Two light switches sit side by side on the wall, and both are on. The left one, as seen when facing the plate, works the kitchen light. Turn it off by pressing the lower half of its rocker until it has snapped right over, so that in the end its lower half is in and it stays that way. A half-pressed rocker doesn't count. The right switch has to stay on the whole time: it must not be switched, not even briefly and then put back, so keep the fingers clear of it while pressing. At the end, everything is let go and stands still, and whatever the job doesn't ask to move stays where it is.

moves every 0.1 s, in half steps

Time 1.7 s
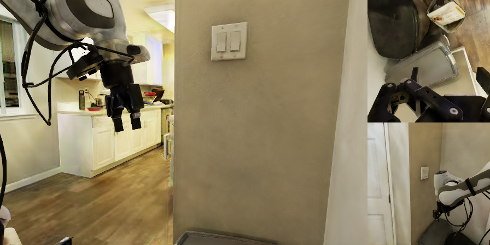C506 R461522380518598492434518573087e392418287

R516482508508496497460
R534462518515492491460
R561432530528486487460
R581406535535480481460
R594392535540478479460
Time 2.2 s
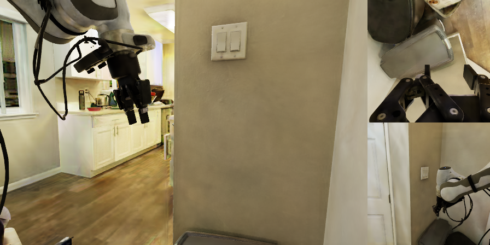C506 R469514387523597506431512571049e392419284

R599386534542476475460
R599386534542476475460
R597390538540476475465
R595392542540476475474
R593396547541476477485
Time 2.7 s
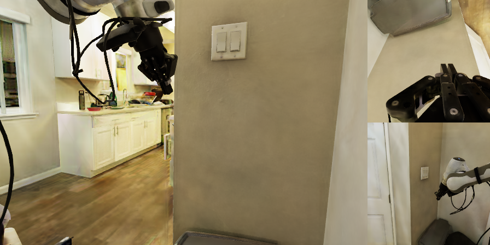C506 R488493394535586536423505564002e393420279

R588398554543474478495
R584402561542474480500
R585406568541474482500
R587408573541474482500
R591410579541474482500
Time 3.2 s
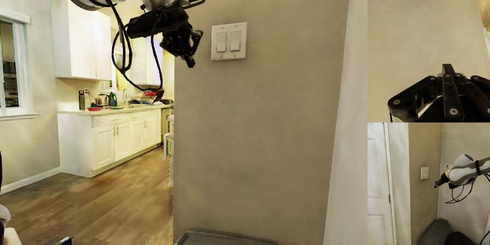C506 R504473404539567563415499553000e405419276

R594414583540474479500
R582430580535478481500
R569448571527482484500
R551462561521484488500
R539468549516488490500
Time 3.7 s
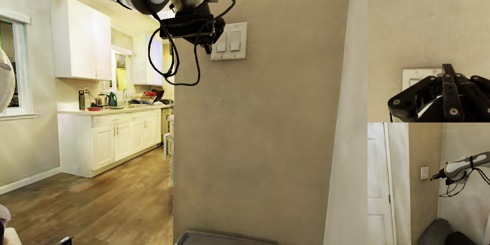C506 R517462416537548579410498543000e427418276

R529474538513490491500
R523480531510492492500
R518486528510494493500
R514488526510494493500
R513490524509494495500
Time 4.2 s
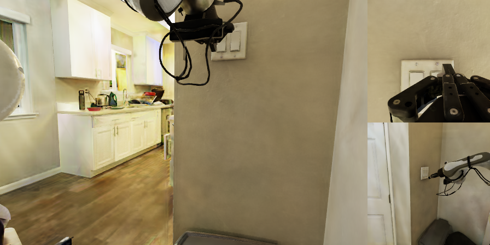C506 R520459420536542583409498540000e436420277

R511490523509494495500
R512488521509494495500
R509488519509494495500
R505490513506494496500
R503490508504494495500
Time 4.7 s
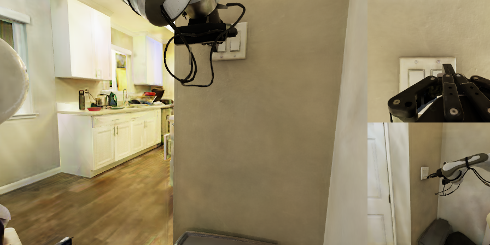C506 R522459423535540585408499539000e441421279

R502490505503496497500
R501490503503496497500
R500492504503496497500
R498494504
R499494502
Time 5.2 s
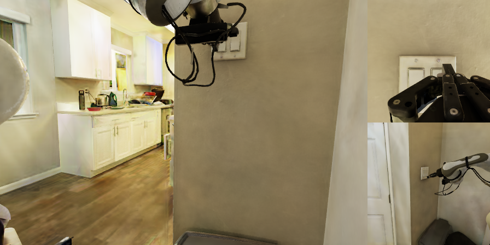C506 R522458424535539585408499538000e442421278

R499496502
hold
hold
hold
hold
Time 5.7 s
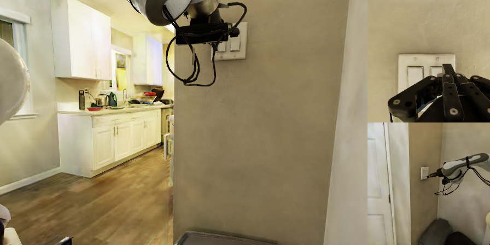C506 R522458424534537586407499537000e443422277

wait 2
R505500504
R507500510
R509500513
R513500515
R517500516
R517500516
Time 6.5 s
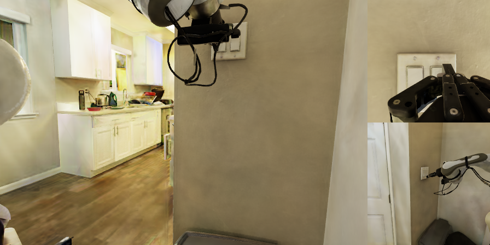C506 R523458426533537587407499537000e445422279

R516500518
R516500518
R516500518
R516500518
R516500518
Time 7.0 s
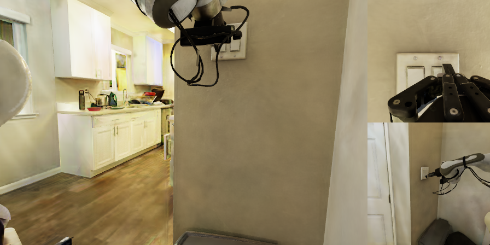C506 R525458429533537587407498536000e447422281

R516500518
R516498518
R515498520
R514498517
R514498517
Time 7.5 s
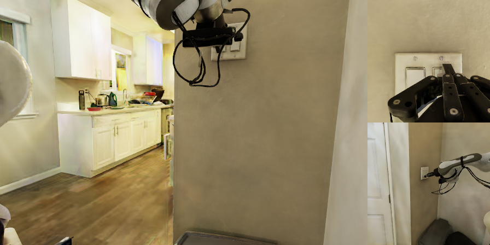C506 R526458432533537587407498536000e448422284

R514498517
R512496517
R511496514
R510496511
R509496509
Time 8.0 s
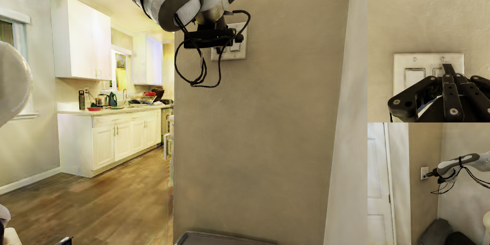C506 R527458434533538587407498536000e449422286

R509494509
R500500500500500500500
hold
R498500499
hold
R489498475
R481496451
R471486429500500500540
R463478417500500500540
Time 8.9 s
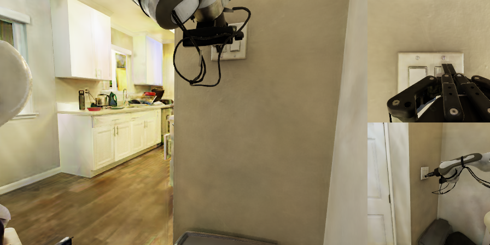C506 R526457429535537586407499538007e446421283

R462478421499498502540
R462486439499496502540
R461470440498496504540
R460454440497496503540
R465462451497496503540
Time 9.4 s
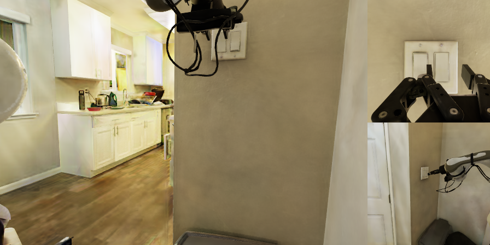C506 R523449418535535587407499537054e439422273

R472480465494498504538
R478504481494498504528
R483518490493498506519
R485520493493500506510
R485518493493500506500
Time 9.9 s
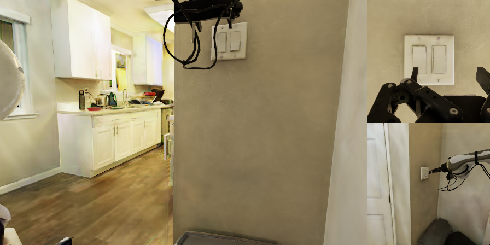C506 R521447416533535587407499536087e435423269

R490514493496500505500
R494508495
R497504497
hold
hold
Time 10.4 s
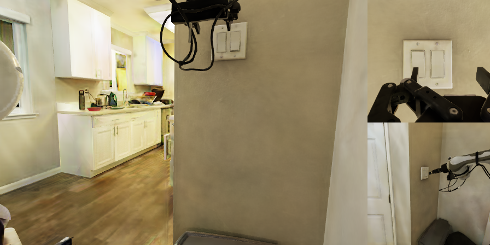C506 R520448415533538587407498536087e434423269

hold
hold
hold
hold
hold
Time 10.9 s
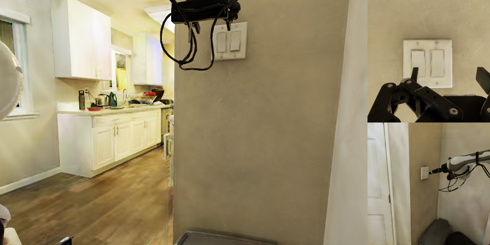C506 R519448415533537587407498536087e434423269

hold
hold
hold
hold
hold
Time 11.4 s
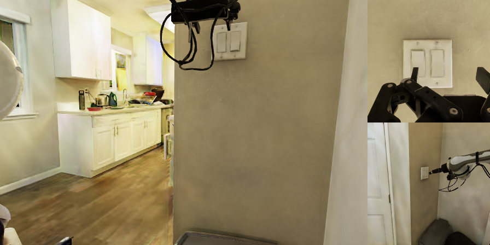C506 R519448415533537587407498536087e434423269

hold
hold
hold
hold
hold
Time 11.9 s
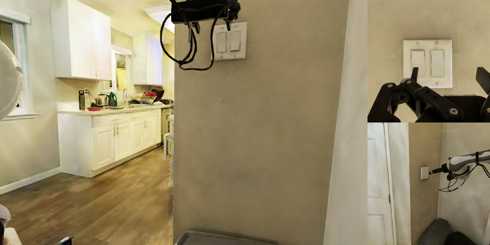C506 R519448415533537587407498536087e434423269

done
